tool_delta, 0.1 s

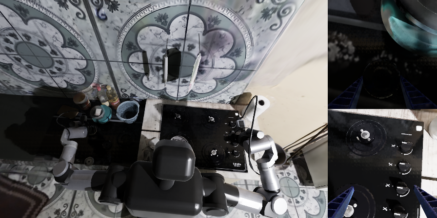R 451 1021 419, -5 82 58, 100 0 8, 103. L -541 1228 537, -7 86 50, 99 0 13, 67. Camera 1267, 1 86 51, 100 -1 0

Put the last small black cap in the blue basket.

R500500500500500500500 L521517457498502503484
